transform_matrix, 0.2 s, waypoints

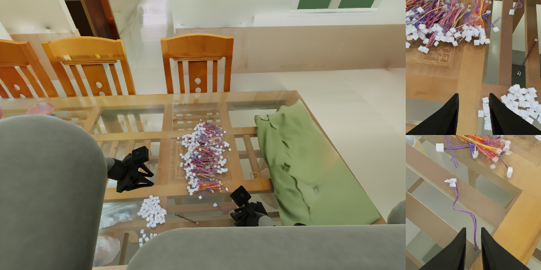R 319 -47 16, 55 44 -71, 63 -77 0, 15. L 402 223 95, 13 -70 -71, -98 -18 -1, 31. Base. Camera 63 58 654, 69 -1 -73, -2 -100 0
right matrix: 0.549 0.633 0.546 0.319 0.452 -0.774 0.442 -0.047 0.703 0.004 -0.711 0.016; gripper: 0.015
left matrix: 0.123 -0.984 0.131 0.402 -0.696 -0.180 -0.695 0.223 0.707 -0.005 -0.707 0.095; gripper: 0.031
base: 0.000 0.000 0.000

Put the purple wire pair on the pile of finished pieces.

right matrix: 0.547 0.632 0.549 0.321 0.452 -0.775 0.442 -0.047 0.705 0.007 -0.709 0.013; gripper: 0.017
left matrix: 0.123 -0.984 0.131 0.402 -0.696 -0.180 -0.695 0.223 0.707 -0.006 -0.707 0.094; gripper: 0.032
